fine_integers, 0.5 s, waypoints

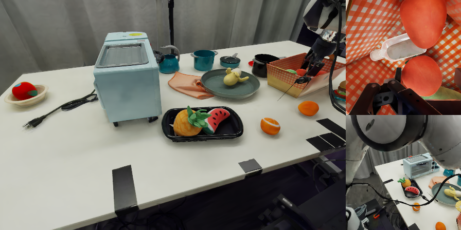R 555 -422 44, 22 -5 -97, -67 71 -19, 76. Camera 147 387 388, 73 -30 -62, -41 -91 -3
55515,-42246,4364,-11037,27331,-1946,7565

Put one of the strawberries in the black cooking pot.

56568,-42817,2714,-11063,27271,-1995,7528
